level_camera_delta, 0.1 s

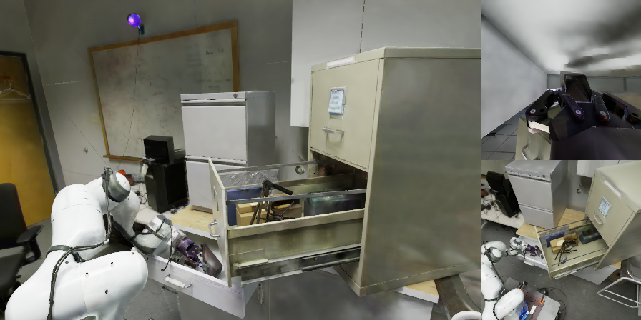R -169 735 970, 82 39 -41, 44 0 90, 41. Camera 662, -1 25 97, 100 3 0

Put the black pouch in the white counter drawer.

R500511503500502501522
